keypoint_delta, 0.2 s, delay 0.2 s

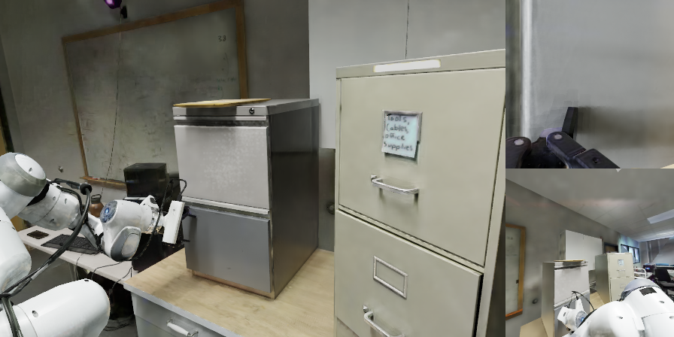R -251 497 1163, 54 48 68, -24 87 -42, 87. Camera 735, -1 23 97, 100 5 0

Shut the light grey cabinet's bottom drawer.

R507495510501491502501501501
